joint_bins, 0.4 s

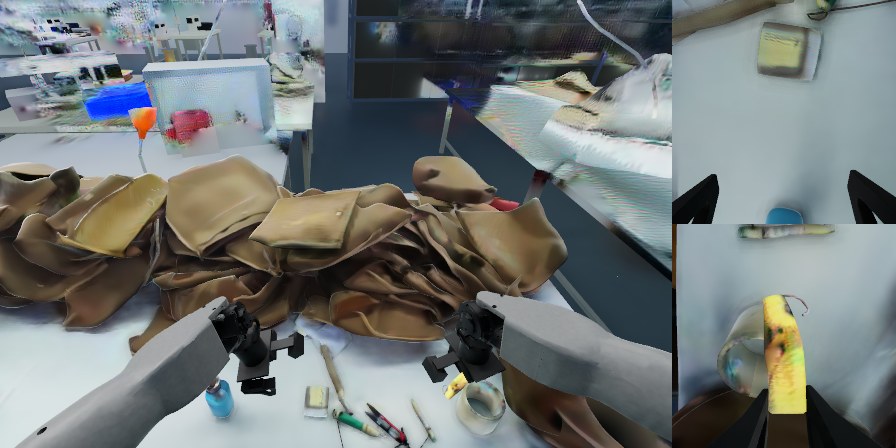R joints -49 -50 72 97 30 -28 81, 550 -227 165, 6 -11 -99, 95 32 2, 23. L joints 29 44 -45 -92 -19 33 72, 567 201 140, 7 -27 -96, -100 -8 -5, 79. Torso joints -249. Base. Camera 153 59 840, 82 -1 -58, -1 -100 0

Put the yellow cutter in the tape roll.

119 123 147 135 151 129 133 37 143 111 103 141 103 140 136 244 128 128 128 128
